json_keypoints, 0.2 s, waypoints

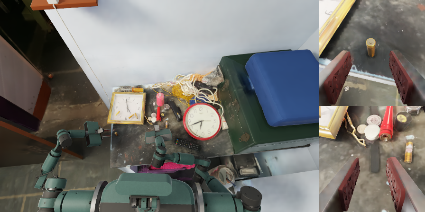R 408 -14 110, 63 12 -77, 18 -98 -1, 25. L 386 309 84, 24 -67 -70, -94 -34 -1, 36. Camera 47 -48 1179, 45 2 -89, 2 -100 -1
{"right": {"points": [332.5, -28.3, 201.6, 404.2, 8.6, 110.0, 412.4, -35.9, 109.6]}, "left": {"points": [356.8, 389.4, 168.4, 359.5, 299.6, 84.0, 412.7, 318.6, 84.4]}}

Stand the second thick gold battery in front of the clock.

{"right": {"points": [343.3, -72.9, 145.1, 427.4, -50.8, 59.4, 427.4, -95.8, 59.6]}, "left": {"points": [355.3, 389.2, 165.3, 357.7, 299.5, 80.7, 411.0, 318.5, 81.0]}}
